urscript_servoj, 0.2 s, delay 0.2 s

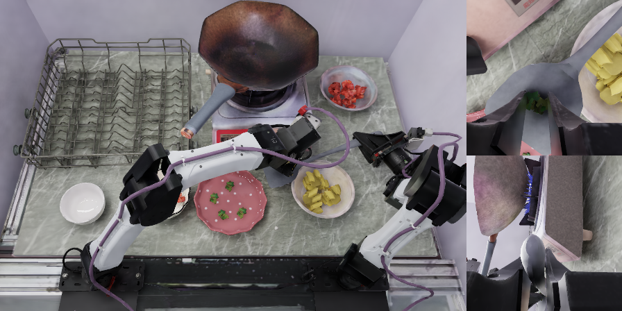R joints -37 106 27 73 -66 74, 348 -357 123, 88 48 -3, 5 -17 -98, 13. L joints -62 125 109 -41 -17 -22, 276 -146 100, 50 -32 -81, -57 -82 -2, 24. Camera -179 23 956, 48 -4 -87, -1 -100 4
servoj([-0.6497, 1.8549, 0.4679, 1.2707, -1.1509, 1.2934]) # right
rq_move(219) # right
servoj([-1.0899, 2.1902, 1.9036, -0.7226, -0.2949, -0.3922]) # left
rq_move(187) # left

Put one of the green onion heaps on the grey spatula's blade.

servoj([-0.6497, 1.8549, 0.4679, 1.2707, -1.1506, 1.3093]) # right
rq_move(255) # right
servoj([-1.0849, 2.2044, 1.9384, -0.7215, -0.2878, -0.3898]) # left
rq_move(242) # left
